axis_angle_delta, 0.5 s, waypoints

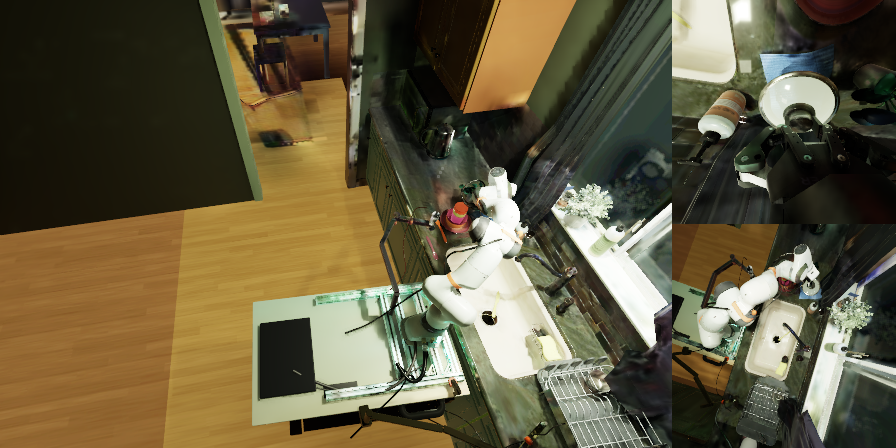R 530 604 135, 40 9 -91, -22 98 0, 42. Camera -558 -589 1702, 7 60 -80, 99 -12 0

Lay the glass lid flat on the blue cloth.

position: 1.3 0.8 -5.3; rotation: -0.36 -0.53 0.77 1.4; gripper: 0.2
